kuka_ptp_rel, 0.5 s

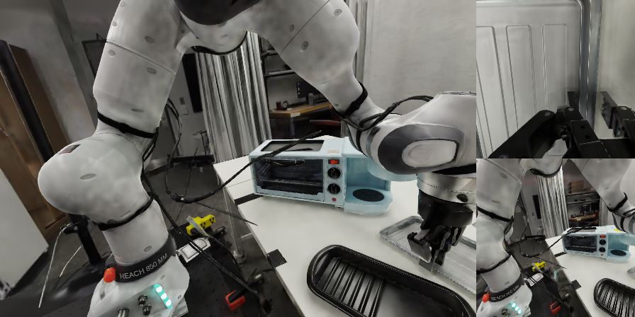R joints -18 33 -12 -113 12 144 -119, 524 -310 21, -1 0 -100, -99 17 1, 29. Camera 62 -427 426, 40 86 -32, 87 -46 -16

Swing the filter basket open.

PTP_REL {A1 2.00, A2 -9.62, A3 -1.66, A4 0.86, A5 -3.89, A6 -10.19, A7 3.56}
GRIP(29.4)
